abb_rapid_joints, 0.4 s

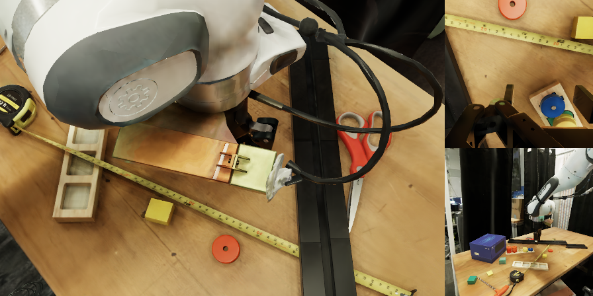R joints -14 22 -3 -113 1 135 -40, 584 -176 78, -2 -2 -100, -39 92 -1, 64. Camera 406 -336 568, 35 29 -89, 61 -79 -2
MoveAbsJ [-13.8,22.4,-2.9,-113.1,1.0,135.0,-40.2], vmax, fine, tool0;
g_MoveTo 63.7;

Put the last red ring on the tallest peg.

MoveAbsJ [-18.8,19.4,-4.2,-121.5,3.9,140.8,-46.3], vmax, fine, tool0;
g_MoveTo 64.1;
